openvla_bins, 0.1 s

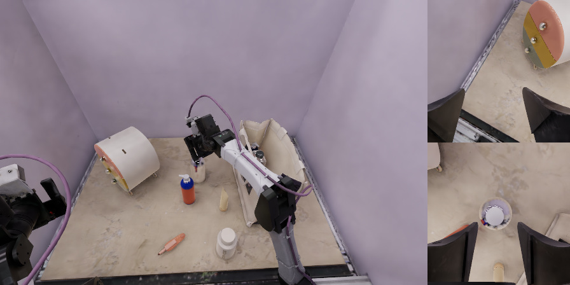R -63 44 853, -41 7 91, 82 -40 41, 59. L -464 170 536, -47 -26 84, 86 -35 37, 87. Camera 839, 2 -70 -71

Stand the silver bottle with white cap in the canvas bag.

127 131 132 128 128 128 177 128 128 128 128 128 128 255
